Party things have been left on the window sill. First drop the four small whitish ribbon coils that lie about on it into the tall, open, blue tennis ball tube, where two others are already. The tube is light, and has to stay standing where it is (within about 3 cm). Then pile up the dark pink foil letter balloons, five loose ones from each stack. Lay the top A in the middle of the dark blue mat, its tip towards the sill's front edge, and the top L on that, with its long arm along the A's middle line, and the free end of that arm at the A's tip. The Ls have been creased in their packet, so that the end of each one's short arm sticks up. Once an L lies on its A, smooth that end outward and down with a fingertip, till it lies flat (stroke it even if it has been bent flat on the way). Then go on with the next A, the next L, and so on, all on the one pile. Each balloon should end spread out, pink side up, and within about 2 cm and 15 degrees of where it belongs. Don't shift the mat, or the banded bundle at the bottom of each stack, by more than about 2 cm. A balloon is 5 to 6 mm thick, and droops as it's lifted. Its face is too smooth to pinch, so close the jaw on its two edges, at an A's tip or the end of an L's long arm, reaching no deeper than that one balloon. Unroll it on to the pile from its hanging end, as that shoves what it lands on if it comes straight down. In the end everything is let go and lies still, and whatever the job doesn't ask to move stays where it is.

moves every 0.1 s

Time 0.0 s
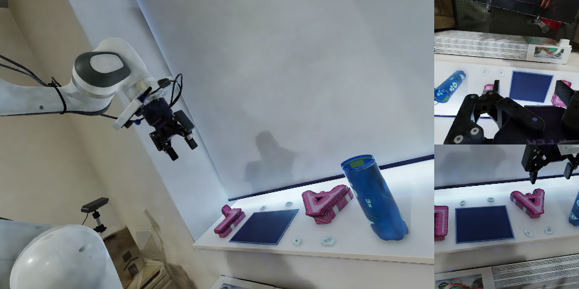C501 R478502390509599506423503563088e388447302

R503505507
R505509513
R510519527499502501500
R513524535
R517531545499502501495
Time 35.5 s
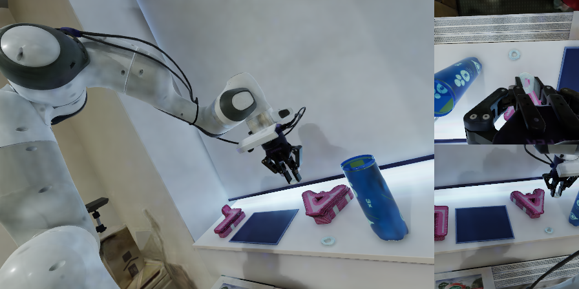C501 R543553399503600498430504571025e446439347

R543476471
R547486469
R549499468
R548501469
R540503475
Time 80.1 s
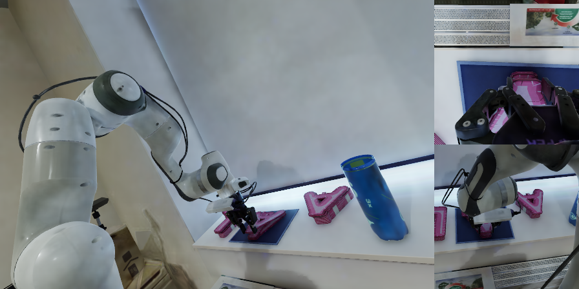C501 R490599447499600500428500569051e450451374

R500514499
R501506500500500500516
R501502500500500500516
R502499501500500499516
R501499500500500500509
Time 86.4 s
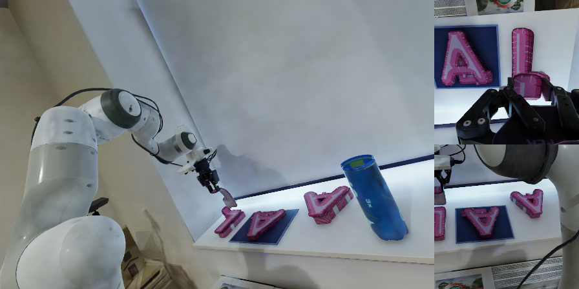C501 R472557494501600500432501573049e441454384

R499502501
R500500502
R500499502
hold
hold
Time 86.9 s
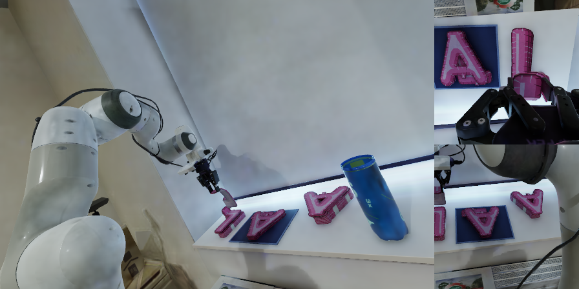C501 R472557495500600500432500573049e441454383

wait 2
R506501495
R512502489
R523504478
R529505472500498500490
R537507464
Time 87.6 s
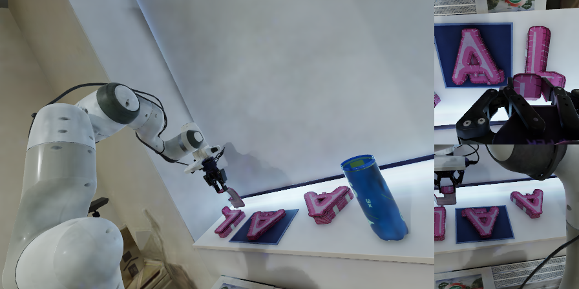C501 R483559486500600499431501572049e443452380

R542508461501498500490
R544509459501497500490
R541508460
R532509468500498500490
R524509473
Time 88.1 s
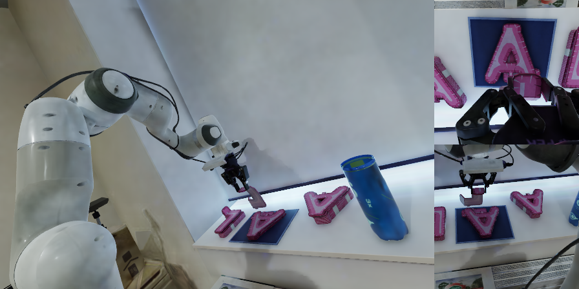C501 R504563466500600500428500570049e447448372

R506513481
R496516485
R483519485
R480521481
R479523478
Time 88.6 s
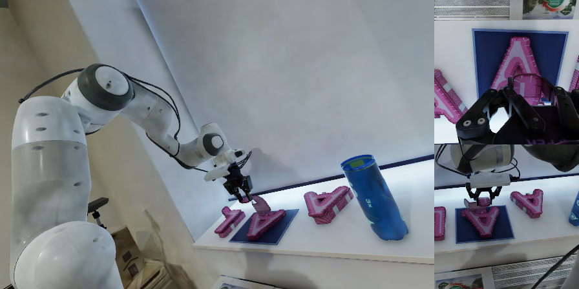C501 R500573457500600499428500569049e447447370

R481525480
R484529484
R486531486
R489533489
R492534491
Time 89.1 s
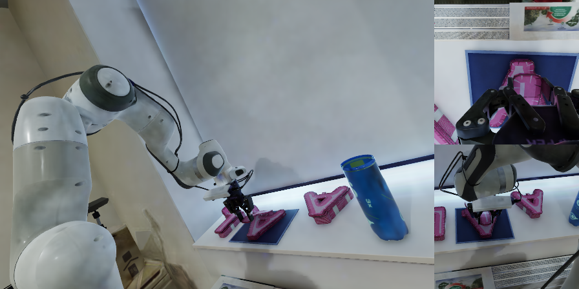C501 R492589450499600500428500569049e447448371

R495530495
R497526497
R499518499
R500514499
R500506499500500500518
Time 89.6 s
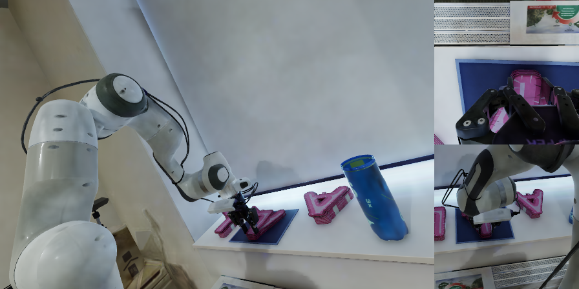C501 R491600448500600500428500570049e450452376

R500502500500500500518
R500499500500500500518
R499499500500500500511
hold
hold
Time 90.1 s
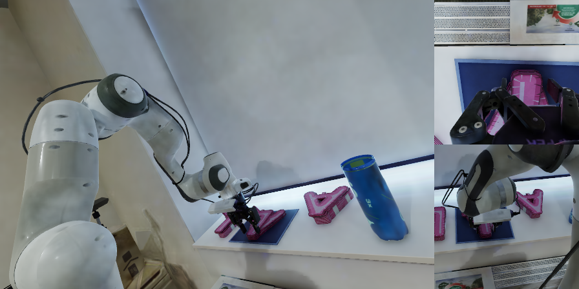C501 R491600449500600500428500570067e450452376

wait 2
R500492500
R501484501
R507480510500500500460
R512482519500500500460
R521487534500500500460
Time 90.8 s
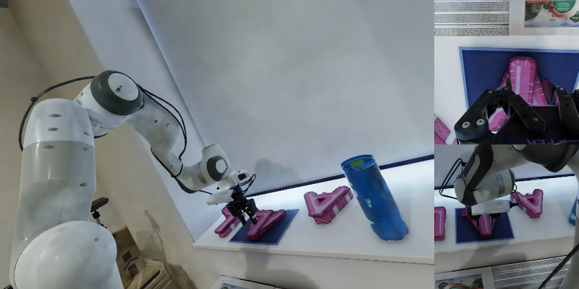C501 R495592454500600500428500570049e450452375

R525488542500499501460
R526492547499499501460
R524496547499500501466
R519504543500500500475
R516508538500500500485
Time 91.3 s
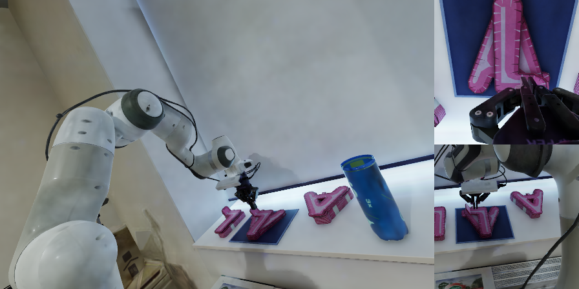C501 R506589476500600501428499569004e455463385

R507511525499500500494
R500510516
R493512510
R492513509
R494515510
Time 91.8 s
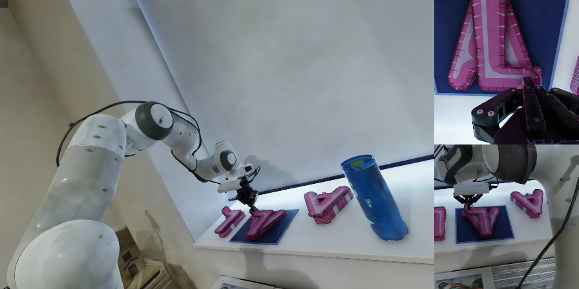C501 R504595483499600500428499569001e457470391

R495514509
R495509509
R494505508
R494502508
R494502508
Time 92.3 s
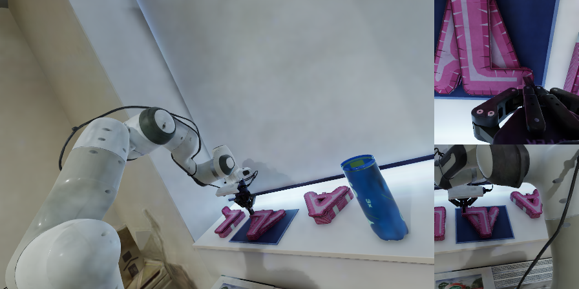C501 R500598487499600500428499569001e456473394

R496496507
R497490505
R499483502
R499480501
R499488500
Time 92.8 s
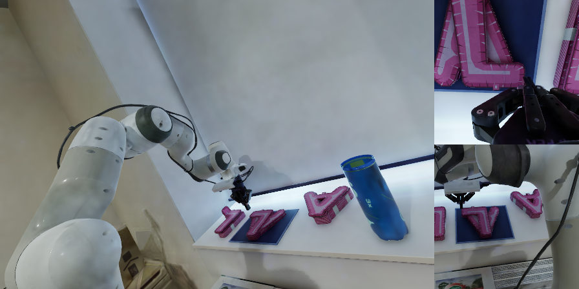C501 R499591489500600500428500569001e454471393

R499497500
R500504500
R501502501
hold
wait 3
R505500494
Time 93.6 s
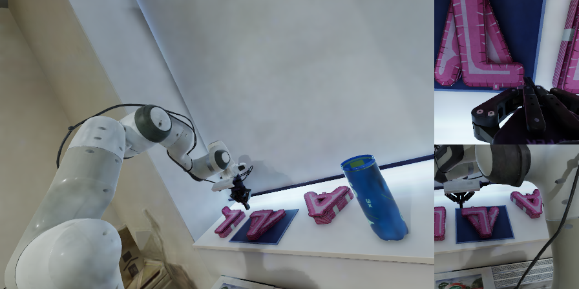C501 R499591489500600500428500569001e454470392

R509498488
R517495475500500500514
R522492468501499500510
R529491458501499500516
R532491453500499500507
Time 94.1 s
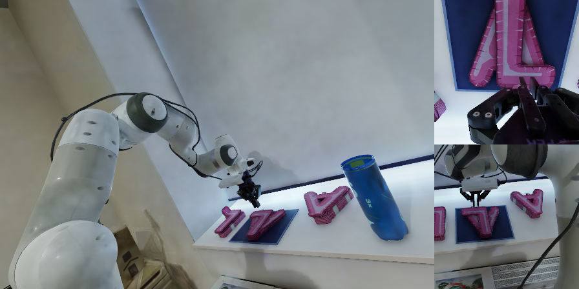C501 R511588474500600500428500569017e457464385

R533490450500499500516
R533489452500499500510
R533490451501499500517
R534491451500499501510
R533490451500499501517
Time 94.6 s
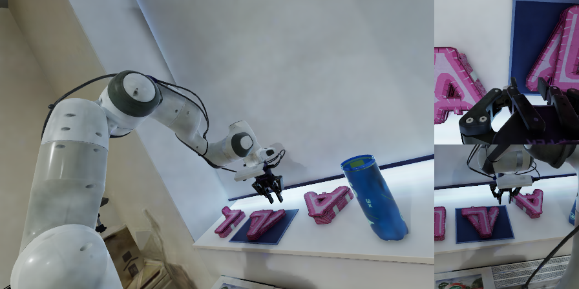C501 R530583448500600500427500568040e461456373

R533490452500499500509
R532489453501499500517
R531490453501499500510
R527492461500499500515
R522494468500499501506
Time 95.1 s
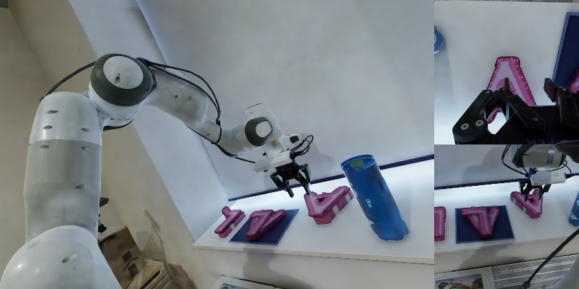C501 R547579425500600500426500568062e464453364

R513496481500499501507
R510496485
R503498494
R499499499
R498499500
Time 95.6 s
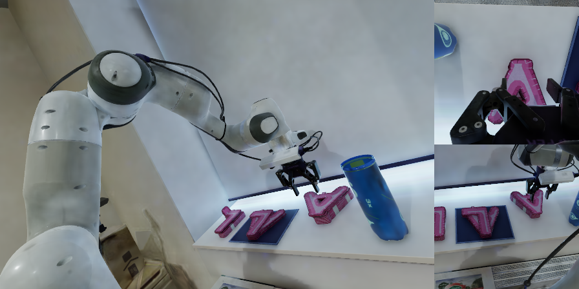C501 R550578420500600500426500567066e465452362

R498499499
hold
hold
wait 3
R499506499
R497512497
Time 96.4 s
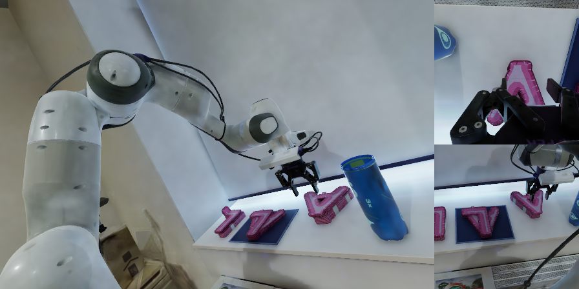C501 R549578420499600500426499567066e465453362

R495523495
R494529493
R497530496
R499527498
R501518501
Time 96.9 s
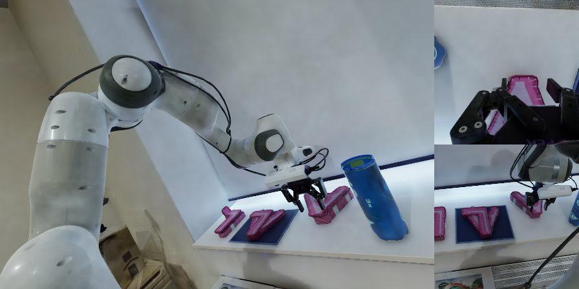C501 R547592417499600500426500567066e468456364

R501512501
R502507501
R502507501
R502505501500500500460
R501502501500500500460
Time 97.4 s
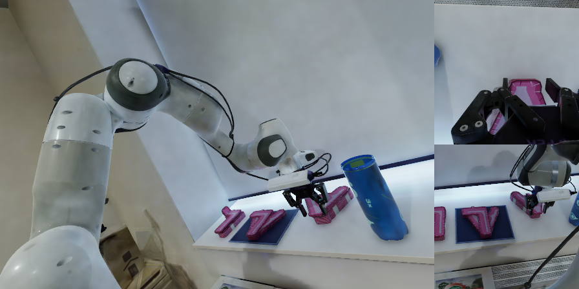C501 R547595417499600500426500567058e470458365

R501500501500500500460
R501500501500500500460
R501501501500500500460
R501501501500500500460
R501494501500500500460
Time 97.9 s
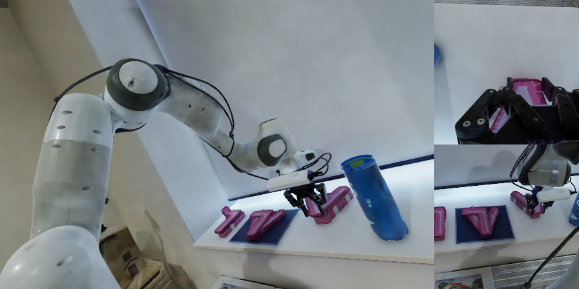C501 R548595418499600500426500567051e469457365

R502487502
R503474504
R504466505
R508461510
R511460513
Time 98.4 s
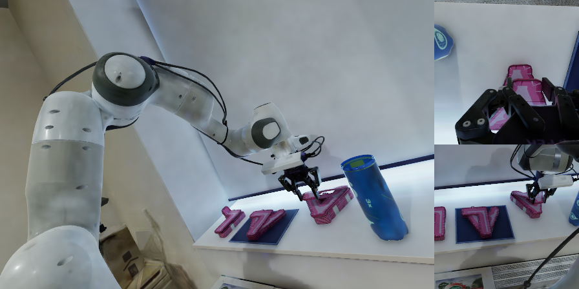C501 R551580421500600500426500567051e466454363

R516463519
R519465521
R519468520
R517470518
R511476512
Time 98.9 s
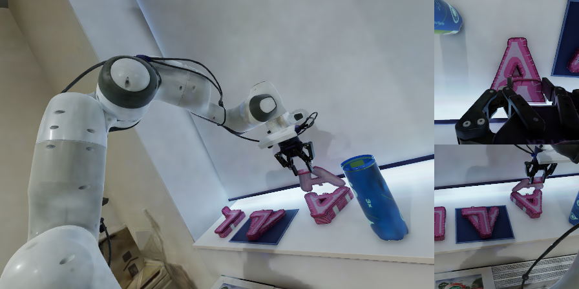C501 R559562431500600500426500567051e467455365

R507482507
R503493502
R501498500
hold
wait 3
R494499503
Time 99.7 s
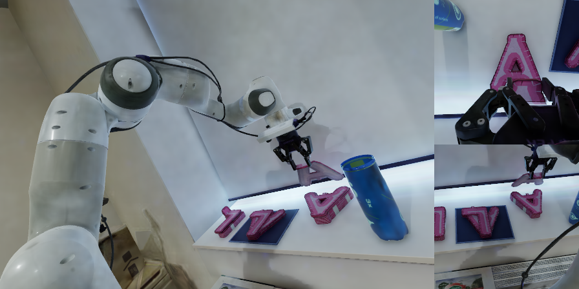C501 R560559432499600500426499567051e466455365

R487498506
R473496513
R464496516
R453497521
R448499523500501499490
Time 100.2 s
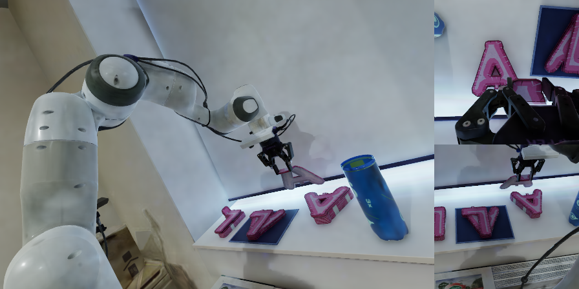C501 R543557441499600500426499567051e459450365

R445501524
R445503524
R447507523500502500490
R449509523
R455512520
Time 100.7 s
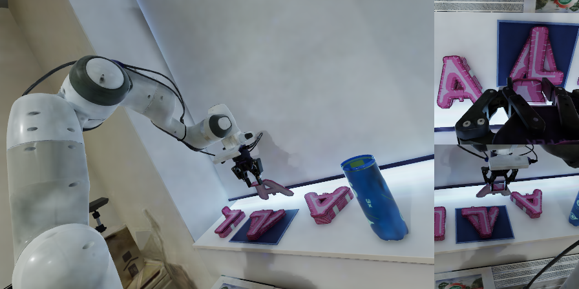C501 R514560454499600500427499569051e449446366

R460513518
R468516512
R473517509
R482520498
R488522491
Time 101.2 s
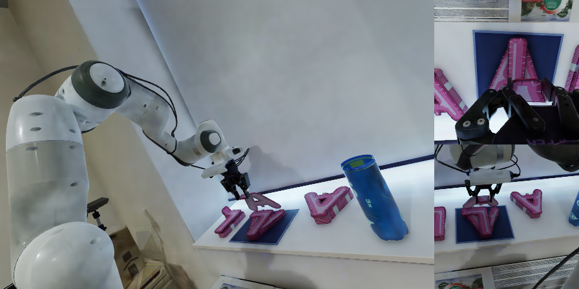C501 R499569457499600500427499569051e446445368

R488525484
R485526483
R484528484
R487530486
R491532490
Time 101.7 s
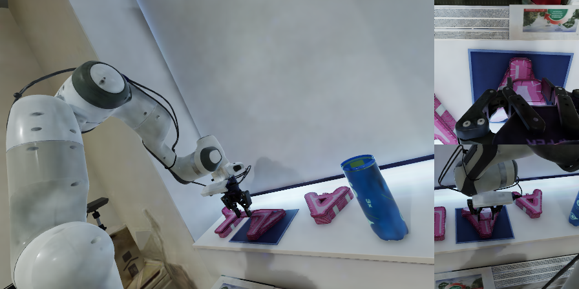C501 R492584449499600500427499569051e446446369

R493534492
R496530495
R498525497
R500518499
R501514500
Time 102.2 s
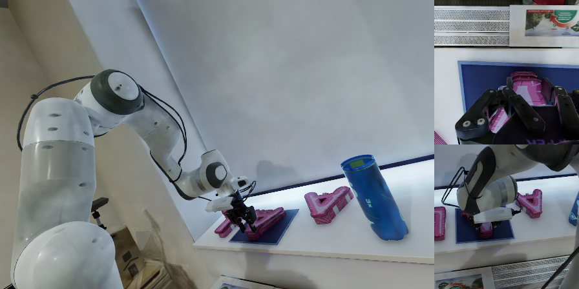C501 R490597447499600500427499569051e450450374

R501507500500501499516
R501501500500501499516
R501499500500500499516
R501499500500500500509
hold
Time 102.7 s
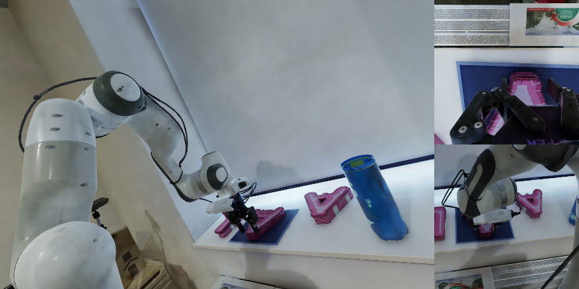C501 R490598447500600500428500569067e450451374

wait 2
R500493500
R500485500
R494476507
R488473513
R477479526
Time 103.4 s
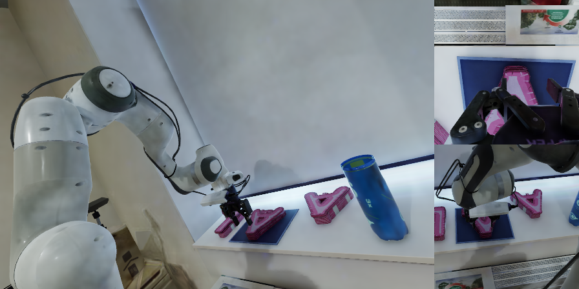C501 R487589451500600500428500569066e446448372

R472485534499501500500
R466489542
R466488545500501500500
R467487544
R468488543499502500500
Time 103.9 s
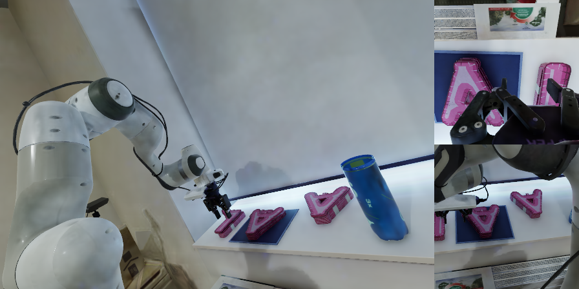C501 R469582473499600501429499570066e441450378

R473491536
R478492531
R487495520
R491496514
R496499506
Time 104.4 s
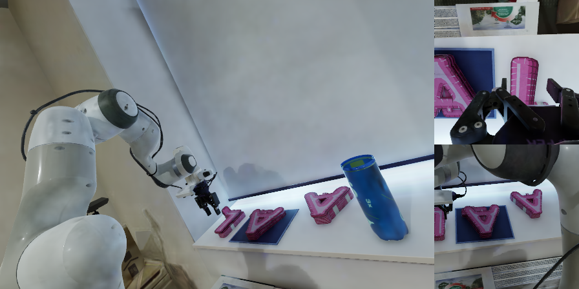C501 R460578485499600500430500571066e439453383

R500501502
R501501500
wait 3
R498506499
R497512498
R494523495
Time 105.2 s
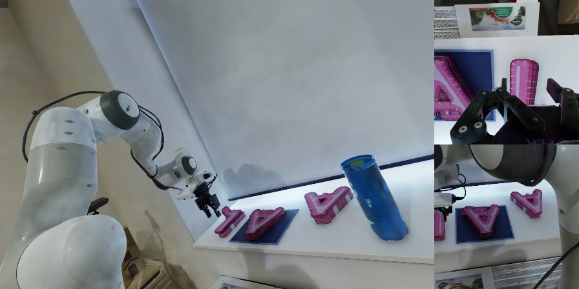C501 R459582484499600499430500571066e439454385

R493529494
R495529495
R498526498
R501517500
R501512500
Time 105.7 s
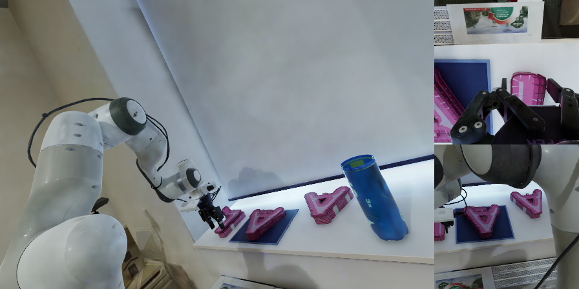C501 R457594482499600499430500571066e440458389

R501507500
R501506500
R500504501500500499460
R501502501500500499460
R501500501500500500460
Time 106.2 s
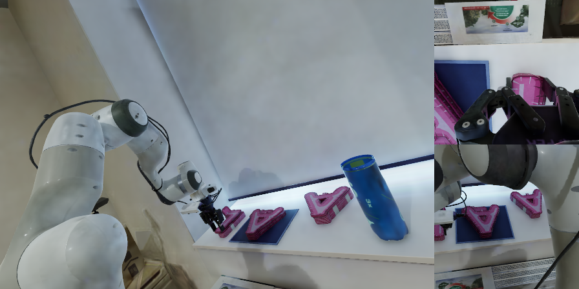C501 R457596482500600500430500571051e440459390

R501500500500500500460
R501501500500500500460
R500501500500500500460
R500500500500500500460
R501493500
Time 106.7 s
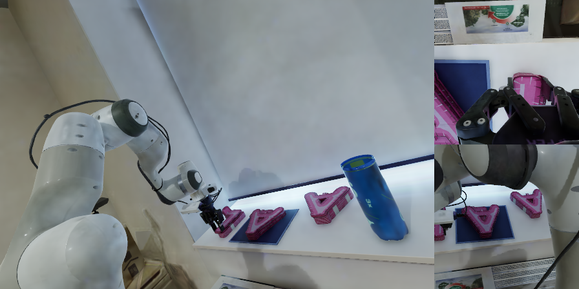C501 R457596482500600500430500571049e440459389

R501486501
R503471503
R505462504
R510457509
R514458512
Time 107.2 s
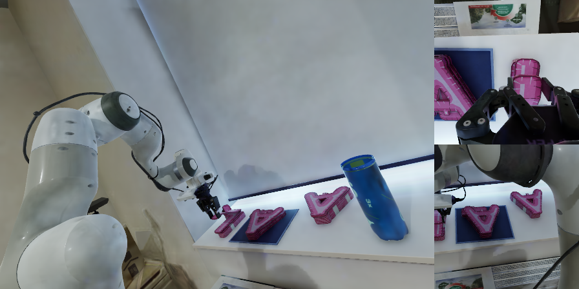C501 R461580486501600500430500571049e439455385

R519461518
R520463521
R519466521
R518468519
R513475512
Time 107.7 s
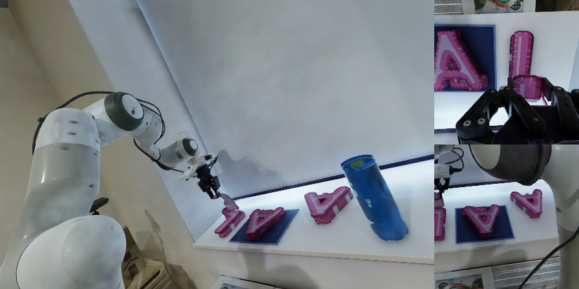C501 R470562496500600500430500571049e441456386

R509480508
R503491503
R500497501
hold
hold
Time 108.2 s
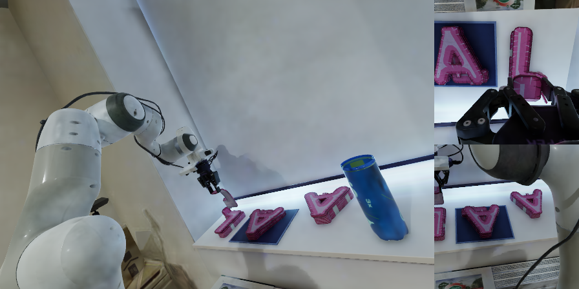C501 R472558497500600499430500571049e441456386

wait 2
R506499495
R512500489
R523501477
R529502471
R538502462501499500490
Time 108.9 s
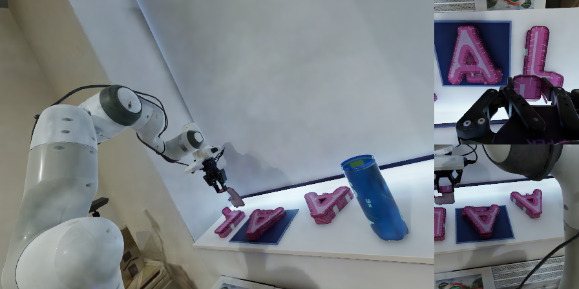C501 R482559487500600499430500571049e443453381

R542503459
R543503456500498500490
R541503458
R532504466
R526506471
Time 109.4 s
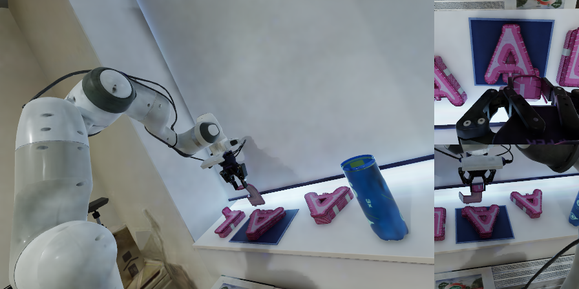C501 R504561467500600499428500570049e447448372

R508511481
R497514486
R485519485
R481521480
R480524479
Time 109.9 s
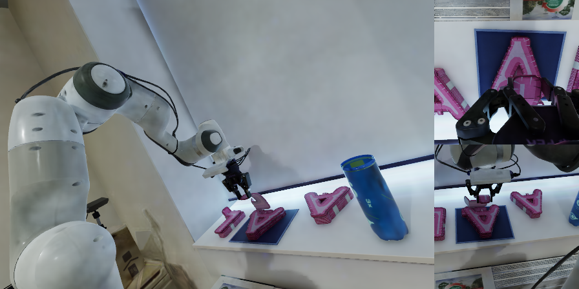C501 R500570457500600499428500569049e446446369

R480525481
R484529485
R486531486
R490533489
R492535492
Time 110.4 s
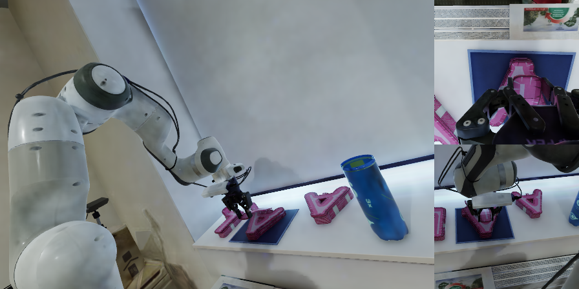C501 R492585450499600500428500570049e446447370

R495531495
R497527497
R499519499
R500515500
R501507500500499500518
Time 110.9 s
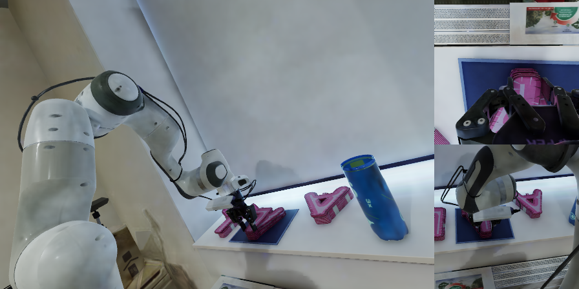C501 R491597448500600500428500569049e449451375

R501501500500499500518
R501498501500500500518
R500499500500500500511
hold
hold
